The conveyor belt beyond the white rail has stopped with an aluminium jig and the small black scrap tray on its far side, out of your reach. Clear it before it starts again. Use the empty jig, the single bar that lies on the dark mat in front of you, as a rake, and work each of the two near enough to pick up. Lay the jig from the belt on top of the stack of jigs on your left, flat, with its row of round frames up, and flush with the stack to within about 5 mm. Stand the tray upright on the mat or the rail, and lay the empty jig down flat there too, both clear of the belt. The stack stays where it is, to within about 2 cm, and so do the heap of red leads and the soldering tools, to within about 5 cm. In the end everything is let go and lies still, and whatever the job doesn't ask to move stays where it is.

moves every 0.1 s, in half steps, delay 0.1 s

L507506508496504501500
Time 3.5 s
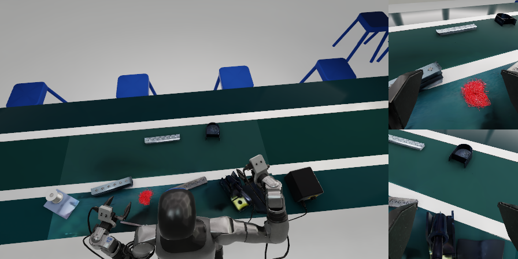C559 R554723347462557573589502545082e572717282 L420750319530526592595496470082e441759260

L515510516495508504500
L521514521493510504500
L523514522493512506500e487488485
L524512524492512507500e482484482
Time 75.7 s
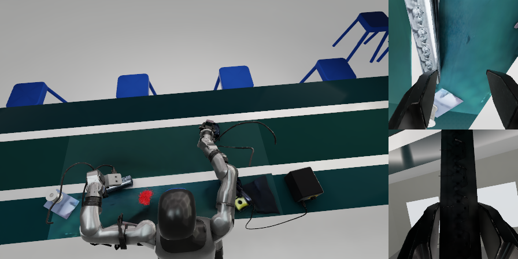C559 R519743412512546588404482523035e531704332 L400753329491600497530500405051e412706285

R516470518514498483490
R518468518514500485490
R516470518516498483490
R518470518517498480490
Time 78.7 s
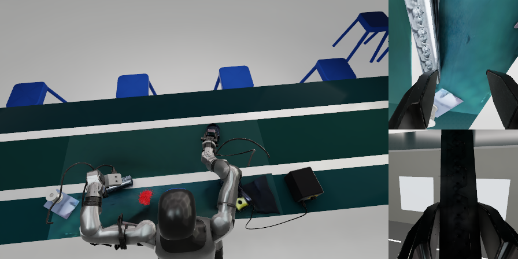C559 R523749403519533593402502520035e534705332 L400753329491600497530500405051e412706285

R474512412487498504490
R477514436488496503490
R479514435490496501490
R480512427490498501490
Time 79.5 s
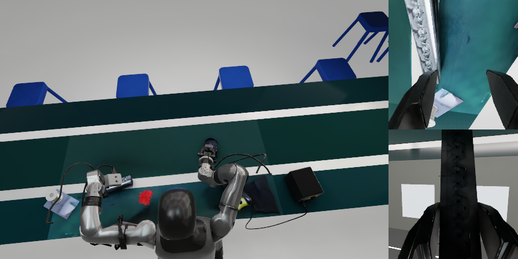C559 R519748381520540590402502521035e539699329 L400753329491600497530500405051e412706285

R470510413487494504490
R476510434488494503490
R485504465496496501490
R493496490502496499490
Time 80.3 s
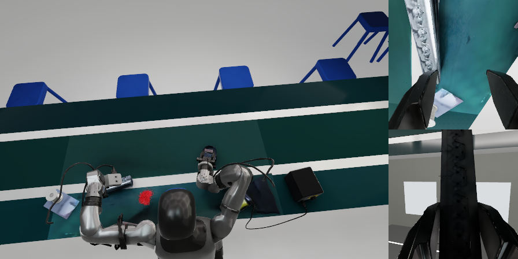C559 R518736371520538590402500521035e541693326 L400753329491600497530500405051e412706285

R490522486489496497490
R491516490494496500490
R491514490494496502490
R491514492494496502490
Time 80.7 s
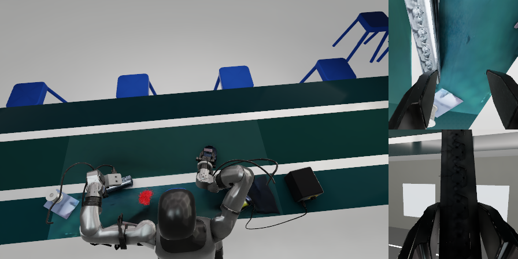C559 R517736370519541589402502520035e542690324 L400753329491600497530500405051e412706285

R492510494
R495504497
R497504497
hold
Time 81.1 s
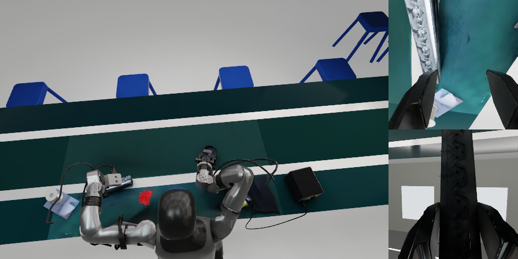C559 R516737370518542589402501519035e542691325 L400753329491600497530500405051e412706285

hold
hold
hold
R494502493492504509490
R490506488482510516490
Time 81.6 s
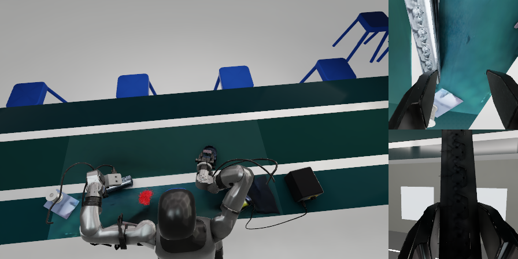C559 R516738369518543589402501519035e542691325 L400753329491600497530500405051e412706285

R489510483475514522490
R486510481473514523490
R484508480472514525490
R484508480471514523490
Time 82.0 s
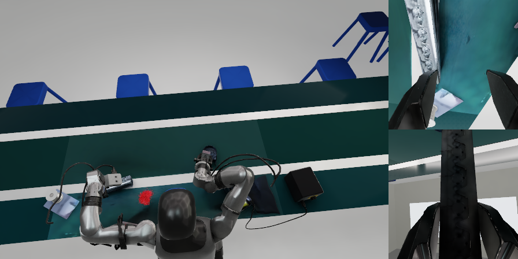C559 R514739367518556581404493527035e543691324 L400753329491600497530500405051e412706285

R483508484472514525490
R480508489474514524490
R481506491474514526490
R479504492474514526490
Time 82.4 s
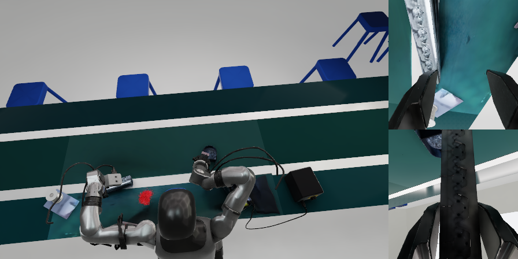C559 R511741364516571569408485537035e544691324 L400753329491600497530500405051e412706285

R478504490473514527490
R476504490473514527490
R476508490473514527490
R477512492473514527490
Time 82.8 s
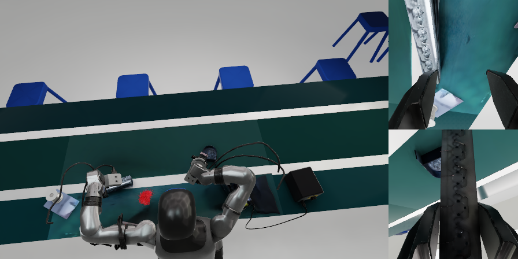C559 R508743362510583555415479548035e545692324 L400753329491600497530500405051e412706285

R475516493473514529490
R472516491473512529490
R471514492473512529490
R471514492473512529490
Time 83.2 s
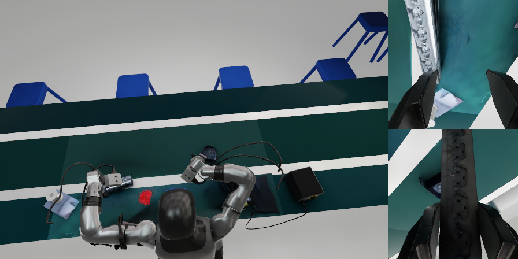C559 R505747360501592539423476559035e545695325 L400753329491600497530500405051e412706285

R471516492473512529490
R472520491473512529490
R470522490474512531490
R470522490474514531490
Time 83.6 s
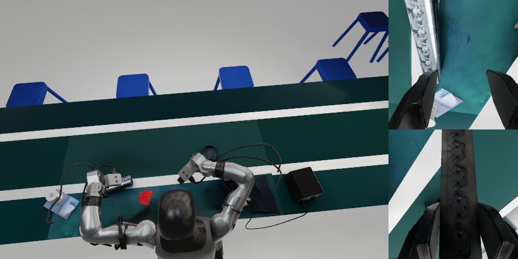C559 R501751358490597524432476569035e545699326 L400753329491600497530500405051e412706285

R468522491474512531490
R468520491474512531490
R468522491474512531490
R467522489474514531490
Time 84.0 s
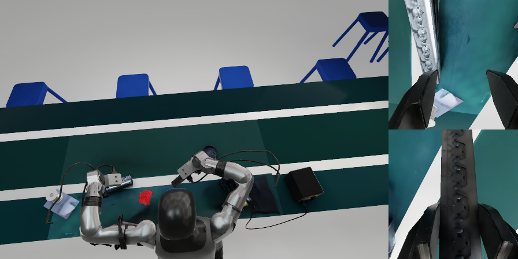C559 R498758356477597509442479579035e546705327 L400753329491600497530500405051e412706285

R466524489476514530490
R467522489476514532490
R466522489476514532490
R466520489474514533490
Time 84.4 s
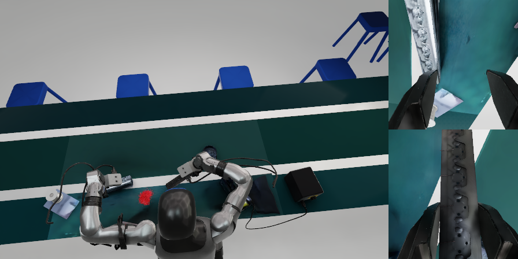C559 R494765354464593497453484587035e546711328 L400753329491600497530500405051e412706285

R463524488474514533490
R464526486474516533490
R462528484475518535490
R462526484475518535490
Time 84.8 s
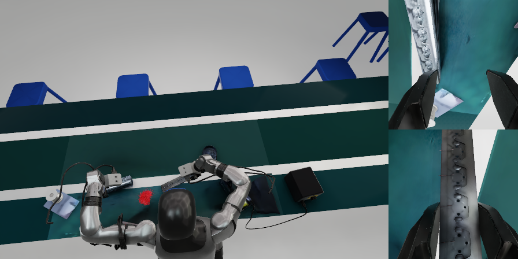C559 R490772351450586487465493593035e546719327 L400753329491600497530500405051e412706285

R465520487480514531490
R469516493483512526490
R476514497489508520490
R479514500492506517490
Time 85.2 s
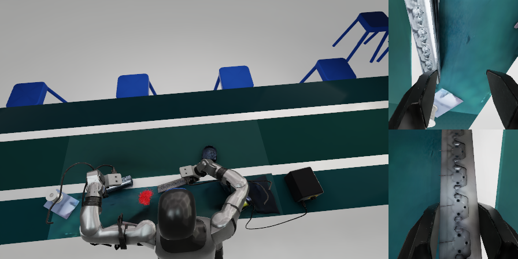C559 R487780348439577482474502597035e545726326 L400753329491600497530500405051e412706285

R484504501498502513490
R486502502501500510490
R488502501502498508490
R487506500500498508490
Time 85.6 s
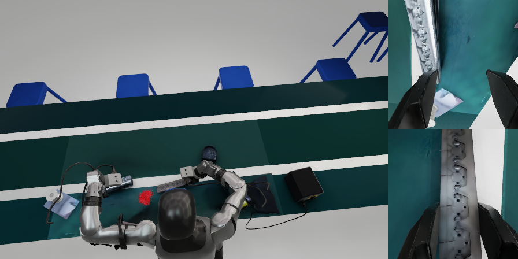C559 R486783349436575482476503597035e544729326 L400753329491600497530500405051e412706285

R489506499500498508490
R491510498500498506490
R493510498
R495512497
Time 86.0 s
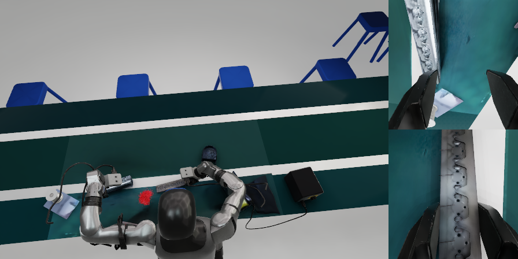C559 R485785349434573482476502597035e543731325 L400753329491600497530500405051e412706285

R496506495
R496502495
R496500495
R496500495
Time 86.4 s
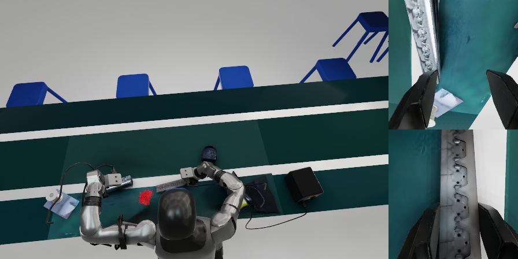C559 R485786349434573482475501597035e542732325 L400753329491600497530500405051e412706285

R496500495
R496500495
R496500495
R497500497
R497500497498500501518
R496500495498500501518
R497500497498500501516
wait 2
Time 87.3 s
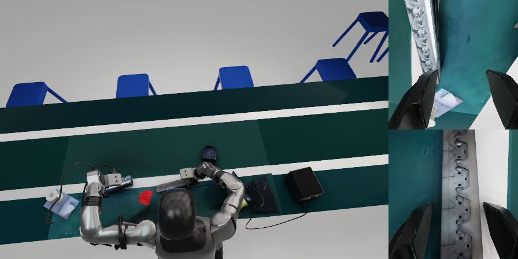C559 R484786348434572482475502597051e542732325 L400753329491600497530500405051e412706285

hold
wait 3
R502450501
R507402502
R499410498
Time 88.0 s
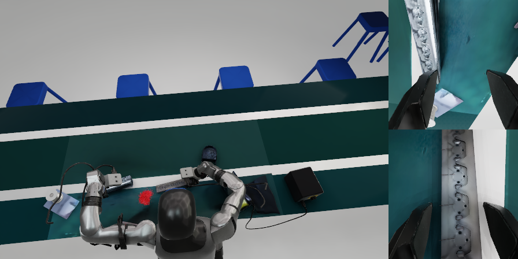C559 R486783349435574483477502597051e543731325 L400753329491600497530500405051e412706285

R489452493500498506500
R488486493
R494488502
R495490504
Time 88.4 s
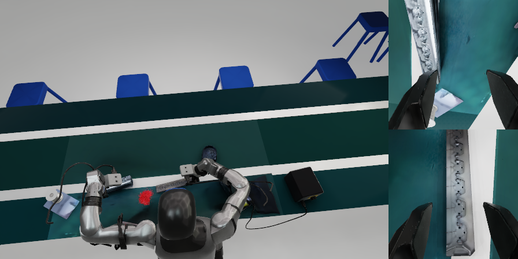C559 R486775348434573481476503597051e546725326 L400753329491600497530500405051e412706285

R495490504
R497494503
R498496501
R498498501
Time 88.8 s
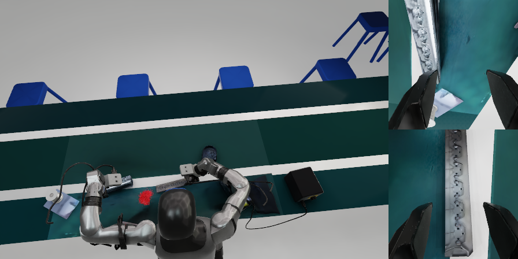C559 R485774349433572482476502597051e546725326 L400753329491600497530500405051e412706285

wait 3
R500500508502504499500e498500501
R501496531504516501500e497498503
R503492566507536502500e495498504
R511488599511556501500e493498504
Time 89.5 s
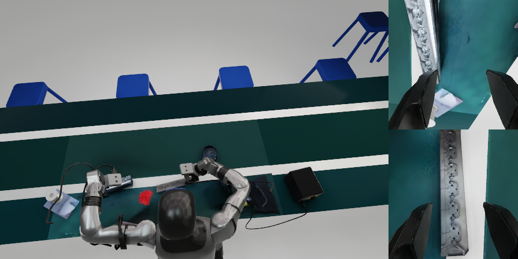C559 R485774352432572487481500598051e546725326 L400753329491600497530500405051e412706285

R523482627513572502500e489498505
R544478641515584500500e490496507
R567478647512594499500e488496508
R589480638509598495500e488496508
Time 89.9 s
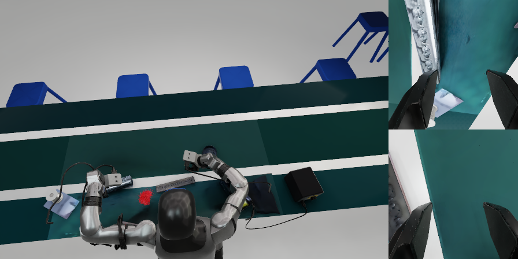C559 R490772373433571522524493597051e545725327 L400753329491600497530500405051e412706285

R609486620504598493500e486496508
R620492596499596490500e488494508
R622500568495590489500e488494508
R618506540490582486500e490494507
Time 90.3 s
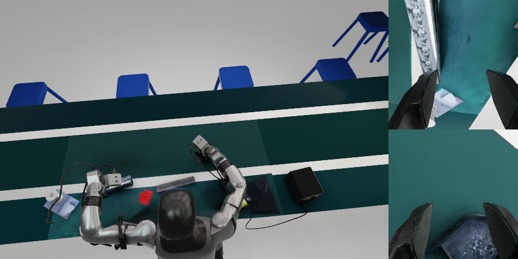C559 R508771392460573556573489567051e543725328 L400753329491600497530500405051e412706285

R606510519486570488500e489494505
R588510503486556488500e491494505
R565508495486540489500e493496504
R542504494491524492500e495496504
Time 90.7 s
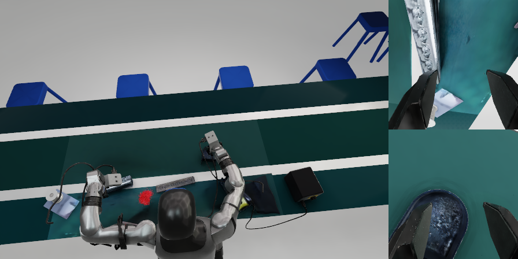C559 R525773395489579560593487534051e541725328 L400753329491600497530500405051e412706285

R520498498496512495500e497496503
R509494502
R505494503
R503494503
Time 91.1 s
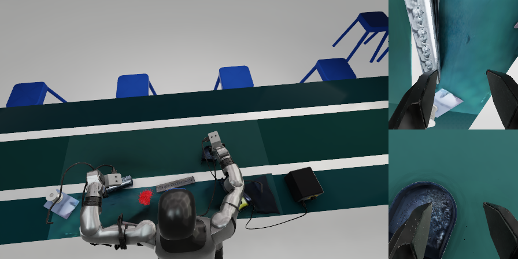C559 R529774395495581558595487527051e541725329 L400753329491600497530500405051e412706285

R503494503
R502496501
hold
hold
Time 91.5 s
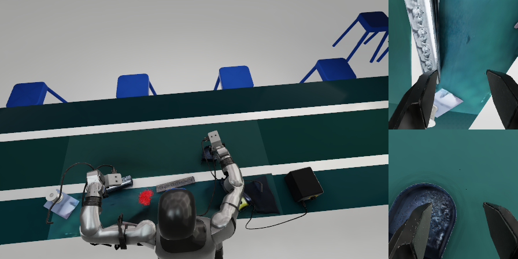C559 R529773395496581559595486526051e541724329 L400753329491600497530500405051e412706285

hold
hold
R501518502500498500484
R502532501500498500484
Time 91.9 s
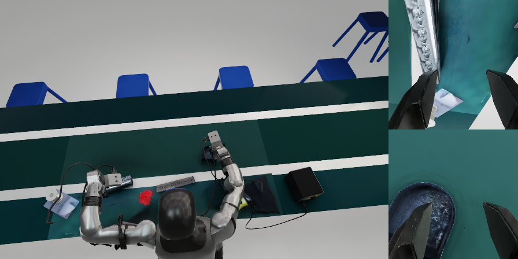C559 R529773395496581559595485527048e541724329 L400753329491600497530500405051e412706285

R507538502502498499491
R506538498
R504532499
R504528499
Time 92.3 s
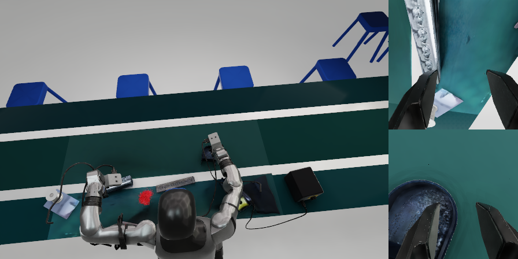C559 R529778395495580559595485528036e540726329 L400753329491600497530500405051e412706285

R506526498
R506526498
R505526496
R505524496498498499500
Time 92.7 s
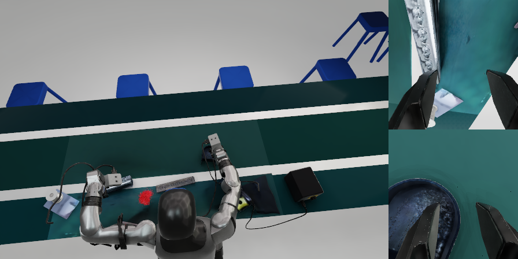C559 R529781396495580560595486528036e538728329 L400753329491600497530500405051e412706285

R505518496
R503512497
R502506499
R499506498
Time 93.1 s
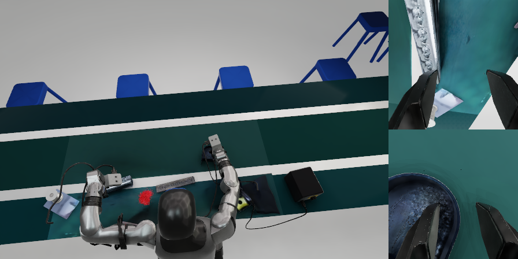C559 R530783395495581559595486528036e537728329 L400753329491600497530500405051e412706285

hold
hold
hold
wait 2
R502502499500500500463
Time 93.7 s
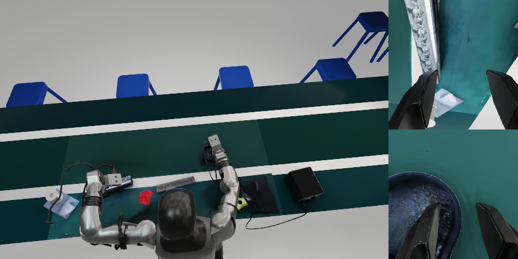C559 R530784395495581559595485529036e537729329 L400753329491600497530500405051e412706285

R502502499500500500463
R499502498500500500478
R501502498500500500494
R501502498500500500494
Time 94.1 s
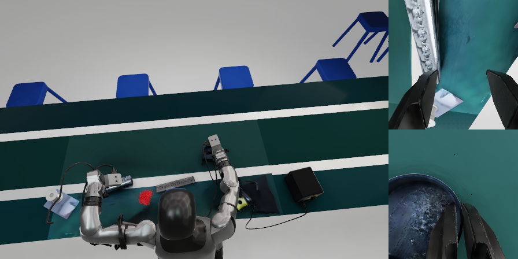C559 R529784396494580559595485529006e537729329 L400753329491600497530500405051e412706285

R501502498498502501494
hold
R504502499
hold
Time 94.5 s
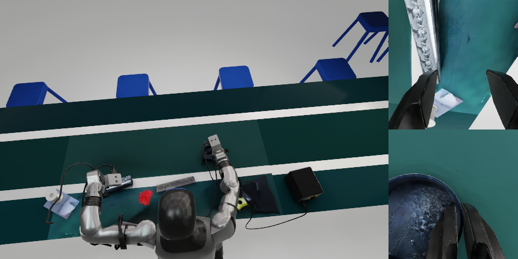C559 R529784396494580559594485529006e537729329 L400753329491600497530500405051e412706285

hold
hold
hold
R499476498
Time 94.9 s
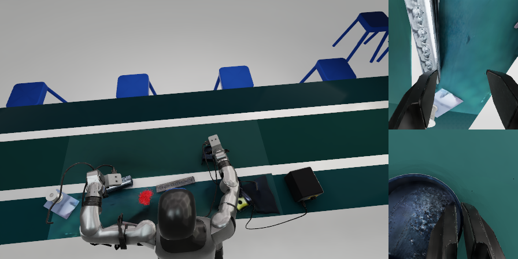C559 R530784396494581559595486529006e537728329 L400753329491600497530500405051e412706285

R499450498
R490430501
R487420506
R486442508505498503494
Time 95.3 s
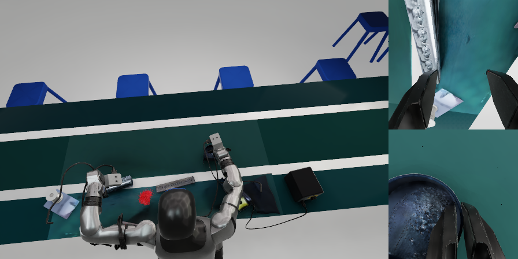C559 R531777394497582557595484528006e540726329 L400753329491600497530500405051e412706285

R487468506
R490484507
R492486509506498505494
R494486508
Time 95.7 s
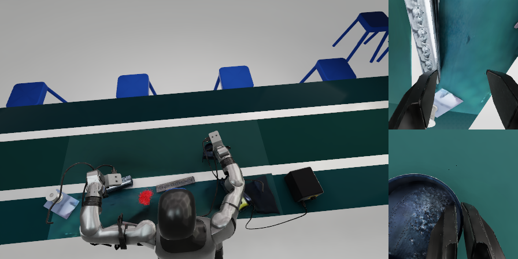C559 R530773394497582557594484529006e541723329 L400753329491600497530500405051e412706285

R494486508506498505494
R496490507
R495494506
R499496502
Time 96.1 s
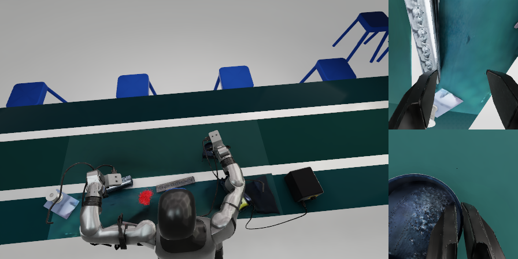C559 R530772395495581558594485529006e542723329 L400753329491600497530500405051e412706285

R499496502
hold
hold
hold
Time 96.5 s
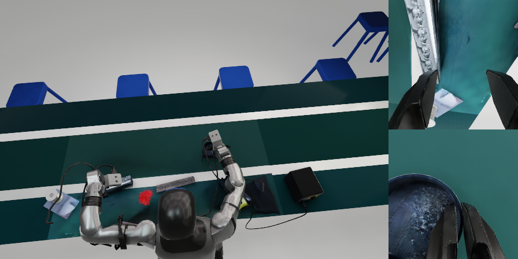C559 R530772395494581559595485529006e542723329 L400753329491600497530500405051e412706285

hold
R496500499e498500501
R483498499501492498494e498500501
R463494496503480497494e500500500
R441492490505466494494e502500499
R425490485507458494494e504500499
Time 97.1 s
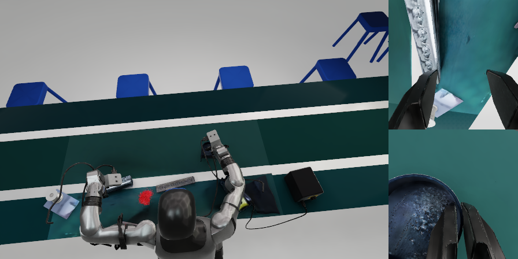C559 R526771395491580559592485535006e542723329 L400753329491600497530500405051e412706285

R413492474508450491494e506500498
R400494459508442491494e508500498
R391500441508436491494e508500498
R387506423506432492494e507500496
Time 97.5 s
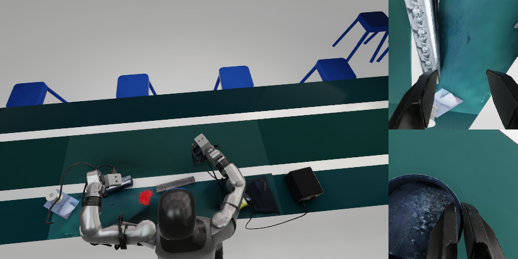C559 R510769390476578557577480560006e542723328 L400753329491600497530500405051e412706285

R390510403503428495494e507500496
R396514387499428496494e507500496
R406516372495428497495e507502496
R420520363493432498495e507502496
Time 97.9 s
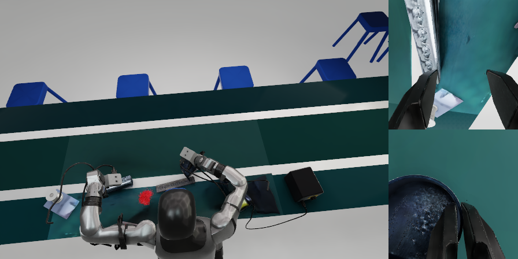C559 R492771373456579543545478586006e544723328 L400753329491600497530500405051e412706285

R436516361494436500495e507502496
R451516364492442500495e507502496
R465512375490448501495e505502496
R476510392490456501495e503502497
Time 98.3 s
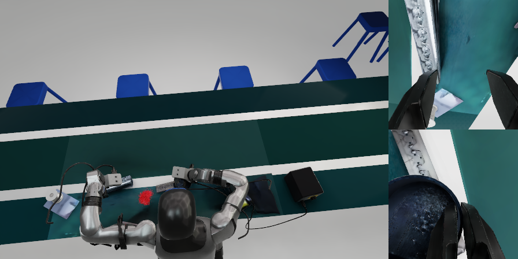C559 R481773350444580521510482598006e545722327 L400753329491600497530500405051e412706285

R485506415492468500495e503504497
R492504444494480502495e501504498
R498502471498490501495e501504498
R500504487
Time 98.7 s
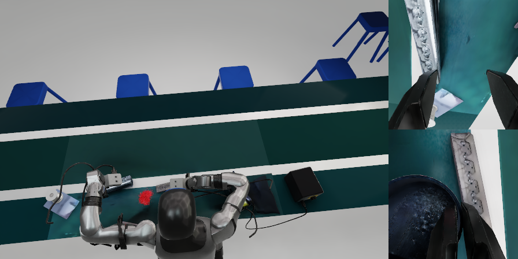C559 R478773338441581507493486599006e545722327 L400753329491600497530500405051e412706285

R500504492
R500504494
R500504494
R501504496
